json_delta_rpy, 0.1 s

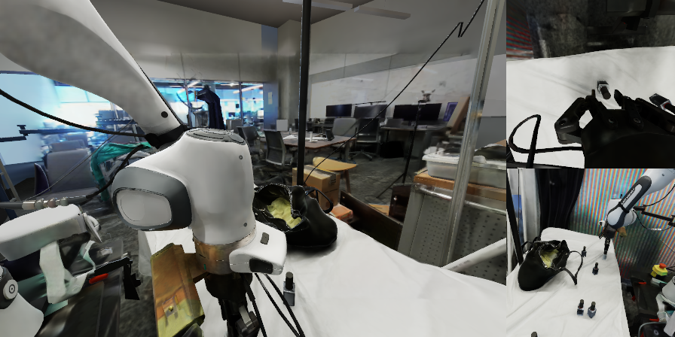R 396 -262 68, -1 0 -100, 4 100 0, 48. Camera 319 -472 435, 51 81 -30, 84 -54 -4

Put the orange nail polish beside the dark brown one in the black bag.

{}
